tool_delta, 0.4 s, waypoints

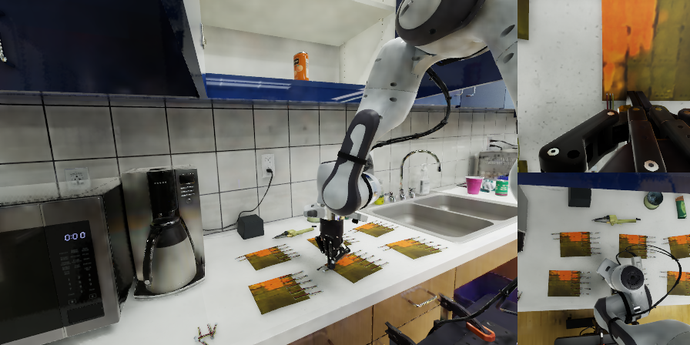R 220 407 645, 0 100 0, 48 0 -88, 3. Camera 424, -1 13 99, 100 5 0

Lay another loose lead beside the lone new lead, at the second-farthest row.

R498499499500500501497
